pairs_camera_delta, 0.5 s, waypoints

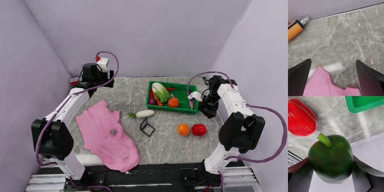R 396 98 793, -3 58 81, 42 -73 54, 66. L -235 -105 821, 16 -41 90, 98 20 -9, 85. Camera 823, 1 -62 -79

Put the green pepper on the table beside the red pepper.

R: position x=+57 y=+60 z=-12 rotation rx=+0.9 ry=+6.9 rz=+8.4 grip=-40 | L: position x=+0 y=+0 z=+0 rotation rx=+0.1 ry=+0.0 rz=+0.0
